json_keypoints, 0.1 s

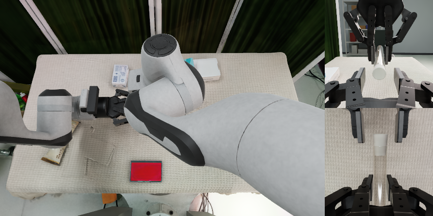R 455 17 172, 0 0 -100, 100 6 0, 19. L 450 91 156, 7 -100 1, -100 -7 1, 42. Camera 172 -2 859, 37 2 -93, 6 -100 1
{"right": {"points": [455.0, 17.1, 292.1, 435.7, 15.9, 172.1, 474.4, 18.2, 172.1]}, "left": {"points": [441.4, 211.2, 155.4, 419.2, 89.2, 156.2, 480.9, 93.7, 155.9]}}

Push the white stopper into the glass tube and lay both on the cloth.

{"right": {"points": [455.0, 17.1, 292.1, 442.2, 16.3, 172.1, 467.9, 17.8, 172.1]}, "left": {"points": [439.5, 221.0, 158.3, 416.1, 99.3, 159.3, 477.8, 103.1, 159.1]}}
